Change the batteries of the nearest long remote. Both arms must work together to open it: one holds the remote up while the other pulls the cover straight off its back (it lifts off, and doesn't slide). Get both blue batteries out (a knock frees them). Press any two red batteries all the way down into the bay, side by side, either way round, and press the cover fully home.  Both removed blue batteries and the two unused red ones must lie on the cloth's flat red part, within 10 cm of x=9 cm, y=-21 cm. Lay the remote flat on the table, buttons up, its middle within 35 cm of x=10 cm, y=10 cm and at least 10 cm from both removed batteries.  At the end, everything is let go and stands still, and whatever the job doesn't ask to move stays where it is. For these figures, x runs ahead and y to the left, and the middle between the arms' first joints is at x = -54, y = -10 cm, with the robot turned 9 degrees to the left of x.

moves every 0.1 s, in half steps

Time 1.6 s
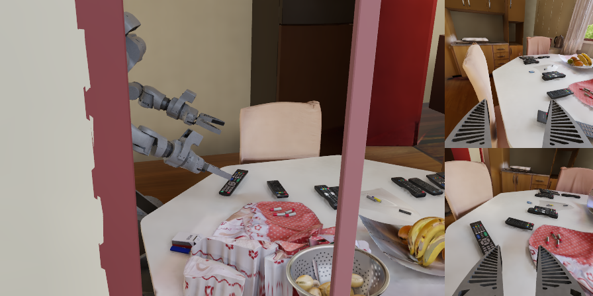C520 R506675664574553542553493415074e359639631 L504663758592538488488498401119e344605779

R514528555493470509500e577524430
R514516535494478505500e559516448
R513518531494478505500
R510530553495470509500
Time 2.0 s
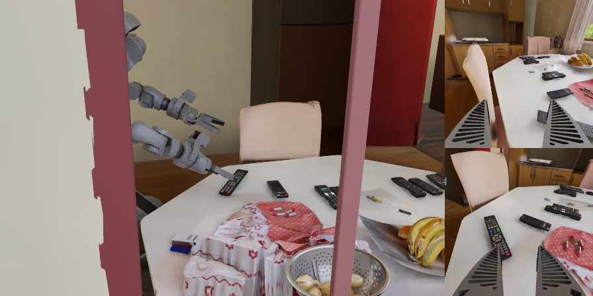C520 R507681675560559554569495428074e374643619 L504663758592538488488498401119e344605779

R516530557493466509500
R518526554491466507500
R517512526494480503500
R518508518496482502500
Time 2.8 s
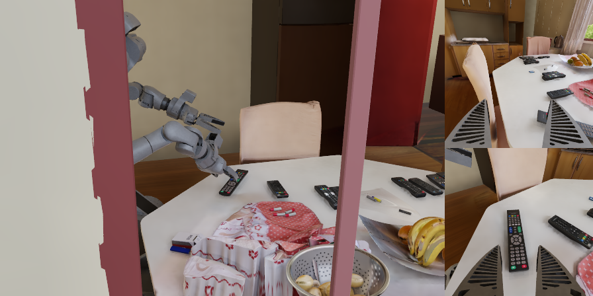C520 R509689692535567566589498454074e402645608 L504663758592538488488498401119e344605779

R506510516498490502500
R507508513498490502500
R509504511498492500500
R509502507498494498500
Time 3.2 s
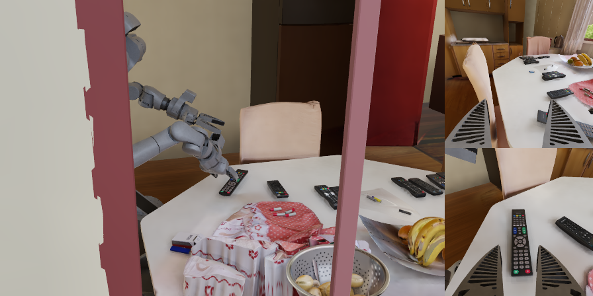C520 R509691695530568567592500460074e407645608 L504663758592538488488498401119e344605779

R507504507498494500500
R505504508498494500500
R509502507498494500500
R507504507498494500500
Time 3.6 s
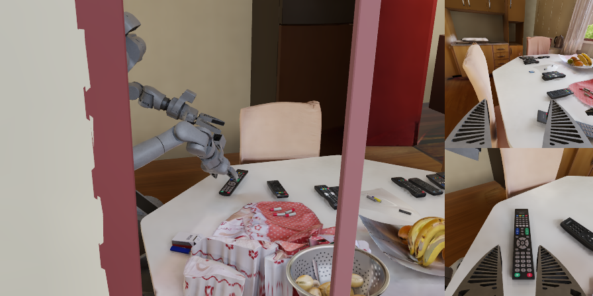C520 R509693697526569568593500464074e410645608 L504663758592538488488498401119e344605779

R508500503
R506498499
hold
hold
R516522514500500500490
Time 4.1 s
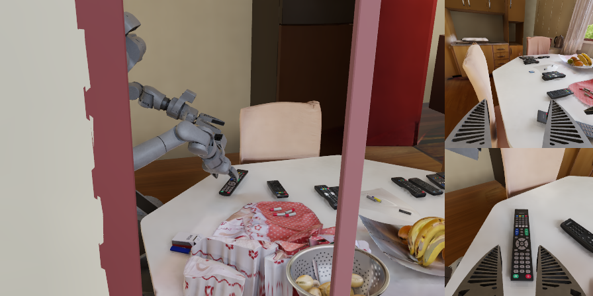C520 R510694698525569568594500465071e412645609 L504663758592538488488498401119e344605779

R527544529498502500490
R530542537500502498495
R528534537
R519522526
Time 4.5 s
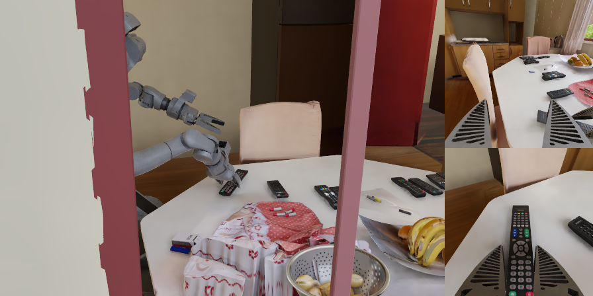C520 R514703704525570567594500465063e415648614 L504663758592538488488498401119e344605779

R514508515
R509504507
R506502503
R504500502500500500488
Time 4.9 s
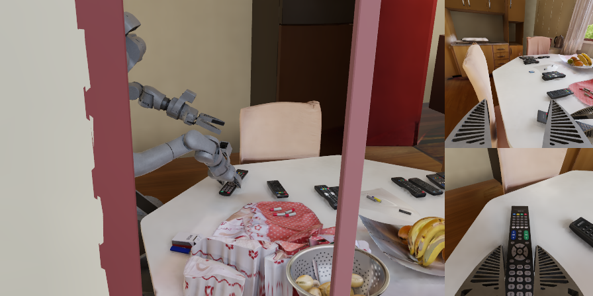C520 R515704706525569567594500465060e416649615 L504663758592538488488498401119e344605779

R504498500500500500488
R502500500500500500495
hold
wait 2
R500500500500500500493
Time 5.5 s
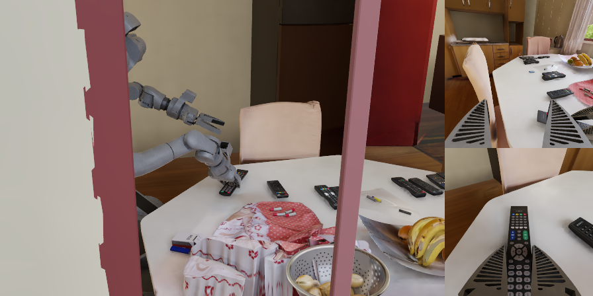C520 R515704706525569567594500465051e416649615 L504663758592538488488498401119e344605779

R500500500500500500493
R500500500500500500494
R500500500500500500495
R500500500500500500495
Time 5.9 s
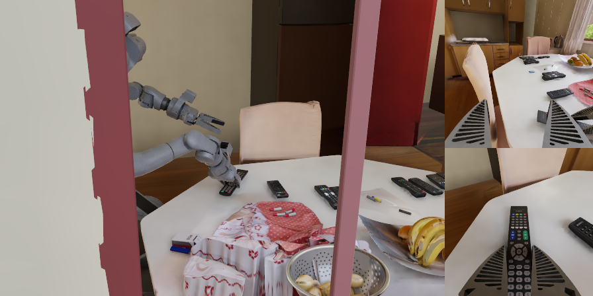C520 R515704706525569567594500465049e416649615 L504663758592538488488498401119e344605779

R500500500500500500460
hold
hold
hold
hold
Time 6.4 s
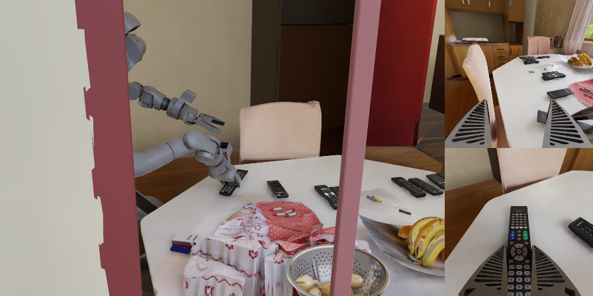C520 R515704706525569567594500465049e416649615 L504663758592538488488498401119e345605779

R500470500502500502490 L504496496490504501460
R500440500 L507494489480508504460
R504440500502500502490 L509490489484508504460
R502442500511502509490 L511488489484508502470e512516515
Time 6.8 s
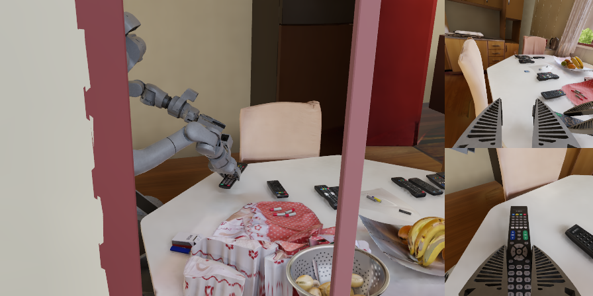C520 R515694706523568569594503465049e419648615 L505663757590539480483487402057e345607780

R504430498520502516490 L510486485478510502479
R504444500515502512490 L509492487482508502500
R506446497518502516490 L511490487482508502500
R500436500524502522490 L512488485476512504500
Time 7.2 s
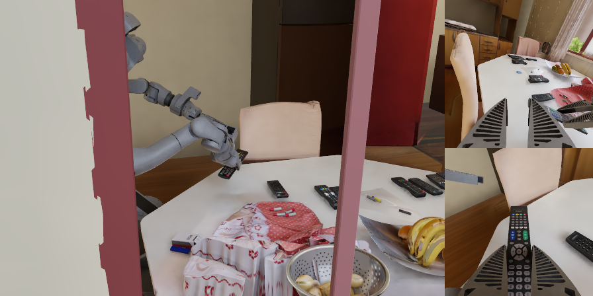C520 R515682706516561578592520466049e424647615 L506661755587537468478473406044e348611783

R508432497527504523490 L514484480472514505500
R502436502527502525490 L516482478472512505500
R504438500527502523490 L516480478472512503500e536536533
R504440500529504523490 L516480478474514503500e538532538
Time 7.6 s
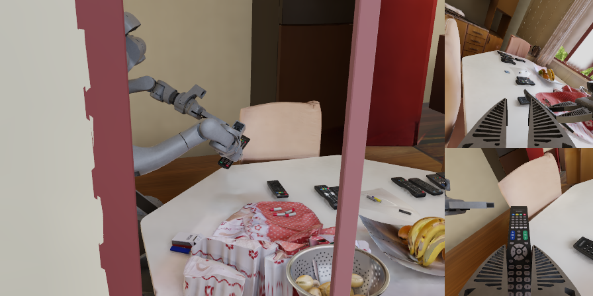C520 R515670706508547588586541470049e430647617 L508658751583532454471454416044e354618787

R502444502529504525490e521488490 L514482478474514505500
R500448504527502525490e520484484 L514478476472514505500
R507458493523504524490 L514476476474514505500
R504456498527504523490 L516474478474512503500
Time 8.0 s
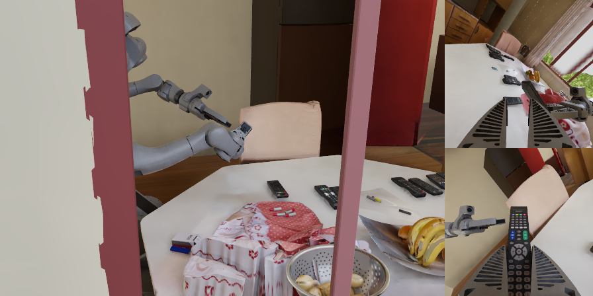C520 R515660706503530595576561479049e433645616 L510654746576525441466438430044e362624793

R500454502529502523490 L516472476474512503500
R498458504529502525490e509494493 L516472478472514505500
R500458502527502525490e505492487 L516470476472514505500
R506470495523504524490 L516470476474512503500
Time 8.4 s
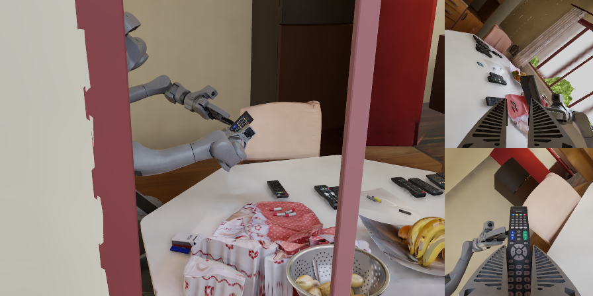C520 R514652707501510599564577492049e435645617 L512649741570515430463424446044e371630798

R502468502527504523490 L516468476474512503500
R498466504529502525490 L515466474472514505500
R494472505529502527490e492502499 L515464472472514505500e552512533
R496472502529502525490e489502495 L515464474474512505500e548504533
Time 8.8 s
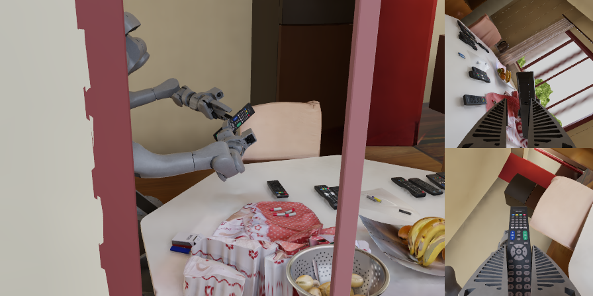C520 R514646709501492600551586507049e435646619 L514643736563504423462414464044e379634802

R502482498525504524490 L518464478476512502500
R498476502527504525490 L520462476474512503500
R496488502516502516490 L510474485484508502500
R498500500505500506490e495498492 L506490495e511496511
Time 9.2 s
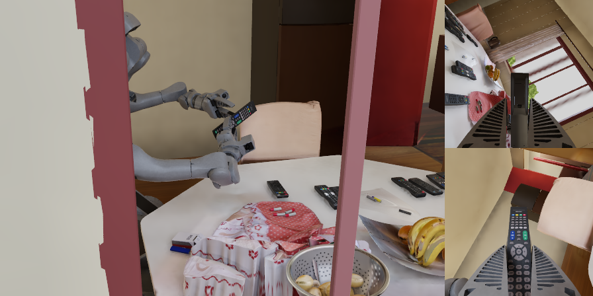C520 R514643709505478597538591519049e433648622 L516637731558494419463409481044e387636805

Re499496488 L502494498e503492510
R504500496
R504496498
R504496498
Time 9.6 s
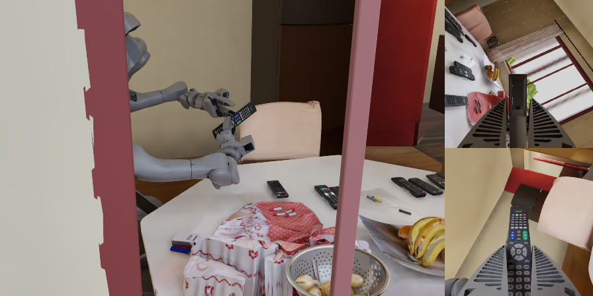C520 R513643709505477597538591519049e433648621 L517636731557493418462410481044e388635806

hold
hold
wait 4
L512500485
L523500469500498500500
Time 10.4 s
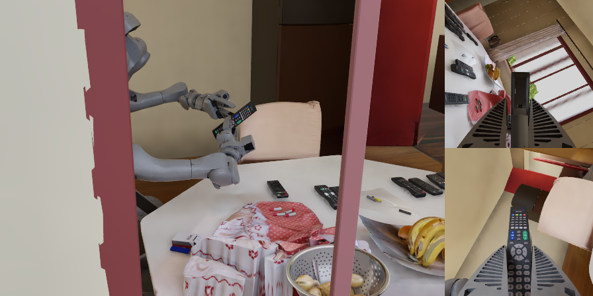C520 R514643709505477597538591519049e433648621 L518638729558494418464409481044e389636806

L531488465
L533480464498498496500
L526482475
L517484486
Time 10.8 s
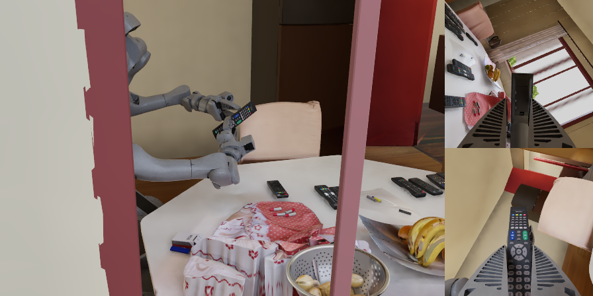C520 R514643709505477597538591519049e433648621 L522637723559494419464409481044e392639804

L511486493
L508486495
L506488497500500496473
L504488498500500496473
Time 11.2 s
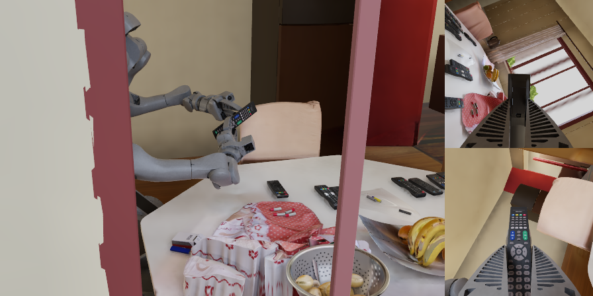C520 R514643709506478597538591519049e433648621 L522636723558493419464409482029e393639803

R498496498 L506492499502500498489
R498496498 L506494499502500498490
L504494500500500498490
R496498500 L504494500
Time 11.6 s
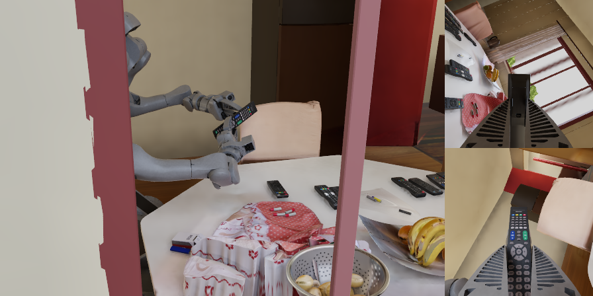C520 R514643709506478597538591519049e433647620 L523636722558493419463409481028e393639803

R496498500 L504496502
L502498504
L501498506
L501498506
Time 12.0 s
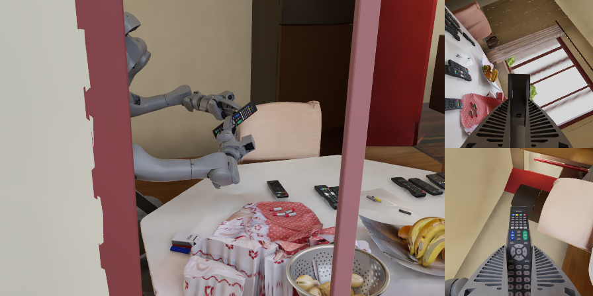C520 R514642709506477597538591519049e433647620 L523636722558492419463409482028e393639803

L501500506
L499500508
R498504502 L499502508502498500492
R498504502 L499502508
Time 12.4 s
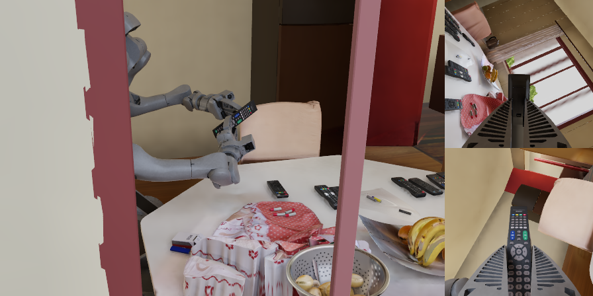C520 R514642709505477597538590519049e433647620 L522635723558492419462409482021e393639803

R498504502 L499504508
R498504500 L499504508
R498506500 L497504510500498500506
R498506500 L495504513
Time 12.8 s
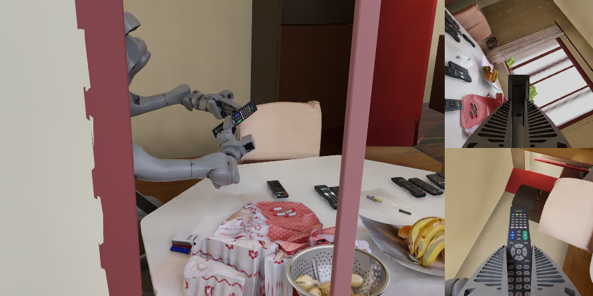C520 R514642709505477597538590520049e433647620 L522635724558492419462409482021e392639804

R498506502 L488506519e485484512
R498506502 L485508526e482480516
R498506502 L485510514
R498506502 L487510511
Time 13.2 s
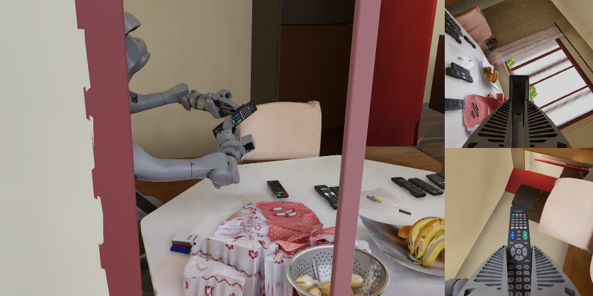C520 R514642709505477597538590520049e433647620 L520635727559492420462409481021e389636805

R498504500 L488508515
R498504500 L487510513
L487512509
L487512507
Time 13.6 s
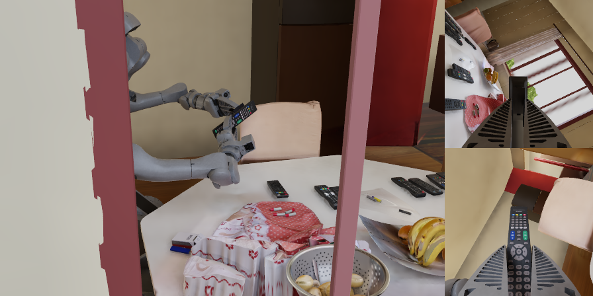C520 R514642709505477597538590519049e433647620 L519635730559491420462410481021e388635806

L487512507
L487510507
L487510507
L488510505
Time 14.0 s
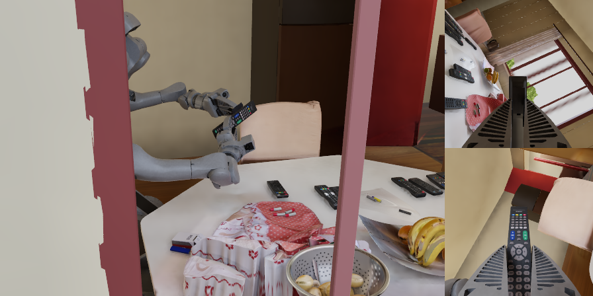C520 R514642709505477597538591519049e433647620 L518635732559492420462410481021e387634806

L492512501
L494510499
L494508499
L494508499
L494508499
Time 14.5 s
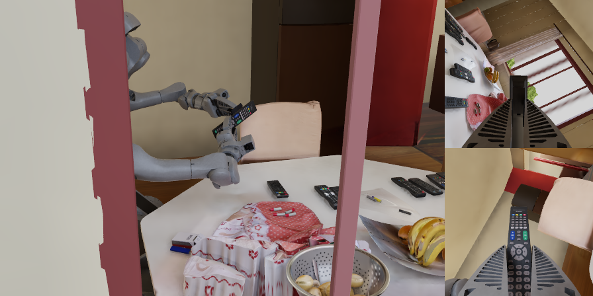C520 R514642709505477597538591519049e432647620 L517635732559492420462409481021e386634806

L496506498
L498504500
hold
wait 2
R524504481487500495490 L503508494512510495500
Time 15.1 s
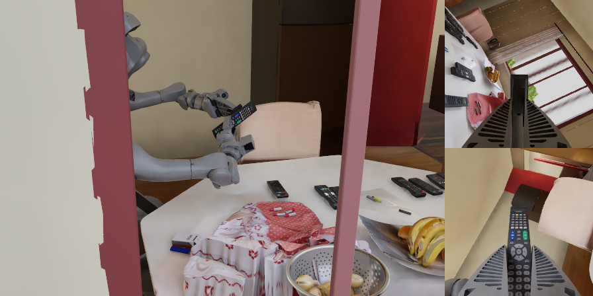C520 R514642709505477597538591519049e432647620 L517636732559492420463409481021e386634806

R546508463473500491490 L509512487525518489500
R559504452467500487490 L518504484529520485500
R559502452467498487490e563438447 L520502484528520483500
R559502450467498487490e559432448 L520504484528520483500e574462553
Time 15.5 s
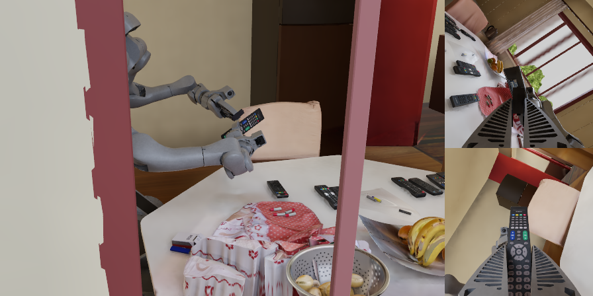C520 R523646700503501600543590498049e444638612 L518641729546506412452418469021e399629816

R568494441468502483490 L520504484528520483500e574454553
R564498443468502483490 L523508488530520483500
R557500446468500485490 L525508489530520483500
R555500446469500487490e545430469 L527508489528520483500
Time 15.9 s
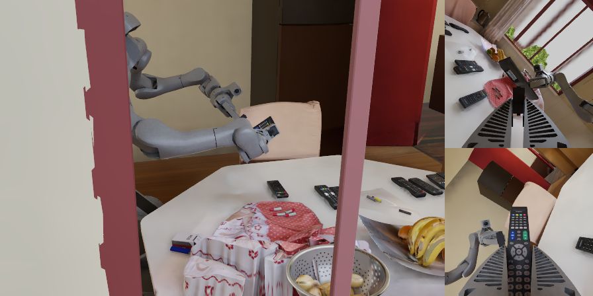C520 R534649689503524597551583477049e453626606 L521646727534522409440431461021e413621824

R557498446469500487490e543428471 L527510489528520483500
R564492439468500483490 L531510491528520481500
R558494442468500483490 L533512491528520481500
R555496446468500485490 L537514492528520481500
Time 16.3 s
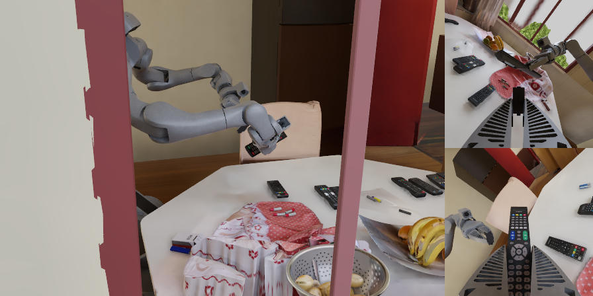C520 R544652677506547588558570459049e460615603 L524654724523538410428445458021e428612828

R551500446468498485490 L540514494528518481500
R549500447468498485490e525440487 L542516496528518479500
R549500447470500485490e521442486 L542518496528520479500
R554494440470500483490 L548520495528520481500
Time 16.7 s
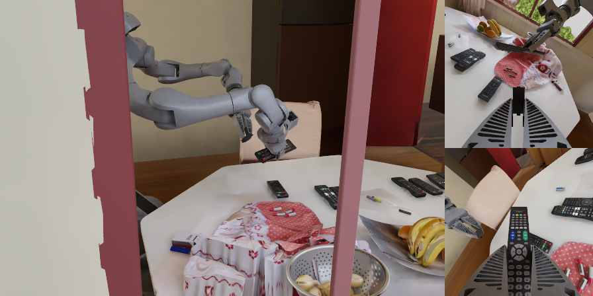C520 R551656668509563577563556447049e464606601 L528662724515553416419459459021e440605828

R550502441468500485490 L552518495528518479500
R547504445468498485490 L558520496526518477500
R543508445468498485490 L554528494526520479500
R539506452470498487490 L555528492522520482500
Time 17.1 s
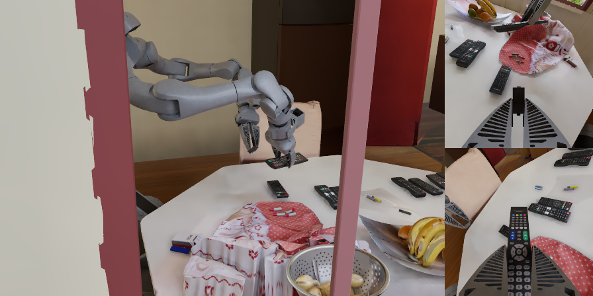C520 R560659654516580558568533435049e467599601 L536676724509570429409477465021e455602823

R534508456473498489490e510470497 L557526492520518482500
R527504469481498492490e506474495 L547516491514512484500
R527494471483498490490 L543520489513512487500
R528502463481500490490 L542538494515514488500
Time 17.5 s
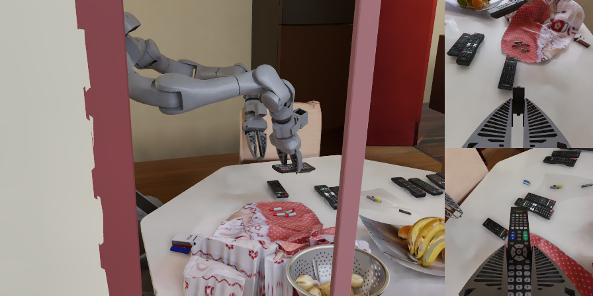C520 R565662646521587545570519431049e469596601 L543686725508578439405488472021e464603818

R522508463479500492490 L544534493513512489500
R514502478487500495490 L533508491507508491500
R513500489491498495490 L527506491505506493500
R514504482489498495490 L528514495505506493500
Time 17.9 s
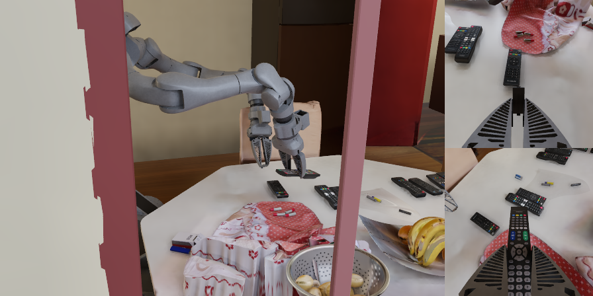C520 R567664641523590537571511430049e469595601 L547692725508582444403493476021e469604814

R512502483489498495490 L525514493505506493500
R513498489491500495490 L521508494505506493500
R511498491494500497490 L519504494503506494500
R507500491496500498490 L517500494501504494500
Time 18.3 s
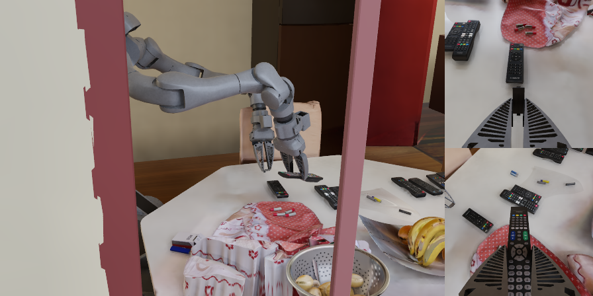C520 R569665638525592531571504430049e469595601 L550697725508584447402497479021e472605811

R507498493496500498490e500486496 L516498494
R507498493496500496490e499484494 L516500494502502496500e514488495
R512488495 L516500496e516486494
R508494495498498498490 L520488496502502496500
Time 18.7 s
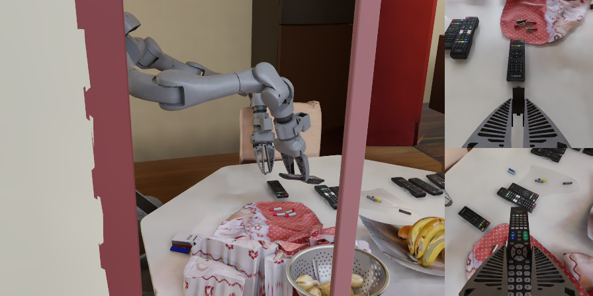C520 R570666637526592529571502429049e469593601 L550700725509585448402498480021e473604810

R506496497 L517492494
R508494497498500498490 L515494492500504496500
R506494499 L512492495
R504496502 L510488495
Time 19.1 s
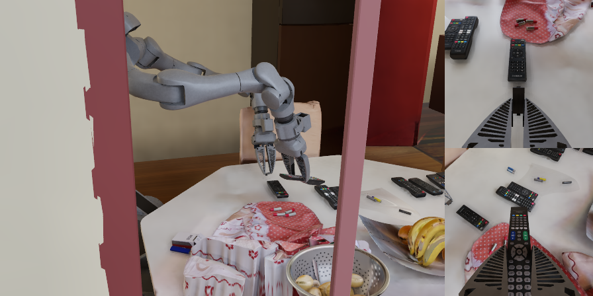C520 R570666636526592528571501430048e469593601 L551700725508585449402499481021e474604810

R504496502 L510488495
R504494502 L510488495
R504496500 L510488495
R502498500 L506492497
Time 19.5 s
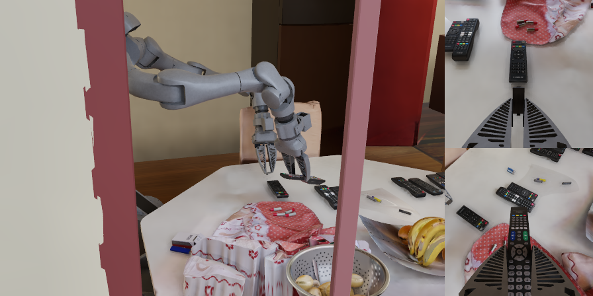C520 R571665636527592528571501430048e469593601 L552699725509585449402499482021e474604810

L504496498
hold
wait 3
R460630460482498516490
R417760420463498534490
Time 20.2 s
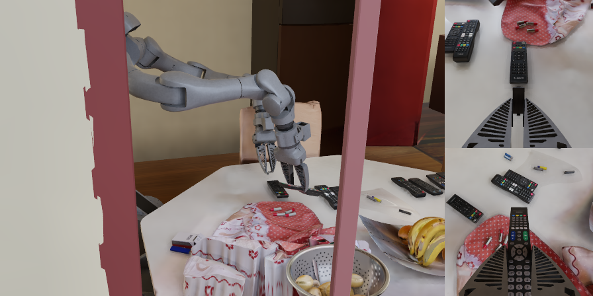C520 R567682629520596519571499430049e470594603 L553699725509585448402500482021e475603809

R458572480480500522490
R528318555506500499490
R519454512494500503490e525484530
R462706448476500519490e512598573
